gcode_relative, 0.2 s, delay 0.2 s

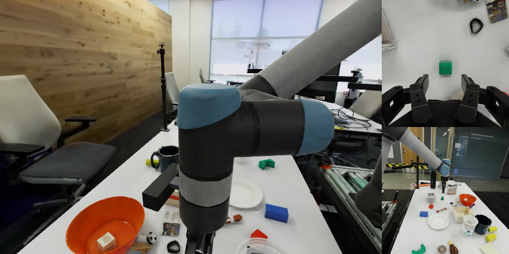R 484 329 105, 0 0 -100, -14 -99 0, 52. Camera 445 553 437, 24 -91 -34, -97 -26 1

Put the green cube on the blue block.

G91 G1 X-1.0 Y-0.4 Z-29.8 A0.0 B-0.1 C0.0 S52.3
